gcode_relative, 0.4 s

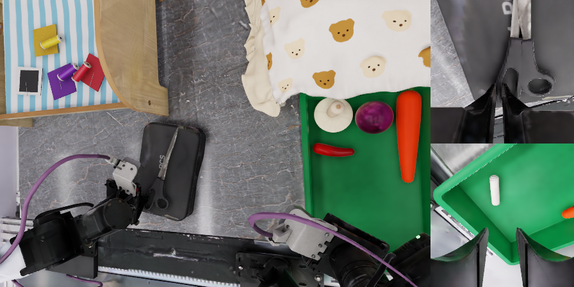R 123 -439 130, 15 17 -97, 89 -46 6, 37. L 161 24 66, 35 -12 -93, -32 -95 1, 7. Camera 301 -349 675, -1 29 -96, 1 -96 -29

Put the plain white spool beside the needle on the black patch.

T1 G91 G1 X-4.4 Y-10.0 Z-14.9 A2.5 B1.1 C-3.9 S36.6
T2 G91 G1 X-0.7 Y0.0 Z-0.1 A0.3 B0.1 C0.0 S0.0
